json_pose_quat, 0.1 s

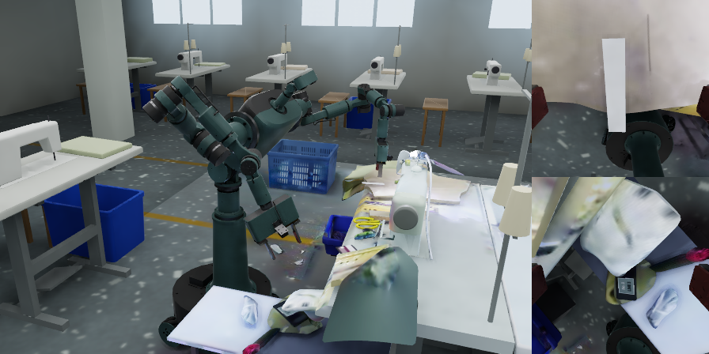R 595 -510 119, 34 18 -92, -52 -78 -35, 86. L 627 387 94, 0 0 -100, 37 -93 0, 86. Base. Head 5 60. Camera 1152 -1643 806, -45 82 -34, 88 48 0
{"right": {"position": [0.595, -0.510, 0.119], "rotation": [0.142, -0.934, 0.297, -0.136], "gripper": 0.086}, "left": {"position": [0.627, 0.387, 0.094], "rotation": [0.001, 0.982, 0.188, 0.002], "gripper": 0.086}, "base": [0.000, 0.000, 0.000], "head": [0.087, 1.047]}

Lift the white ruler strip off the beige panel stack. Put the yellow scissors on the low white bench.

{"right": {"position": [0.610, -0.466, 0.120], "rotation": [0.081, -0.970, 0.205, -0.103]}}
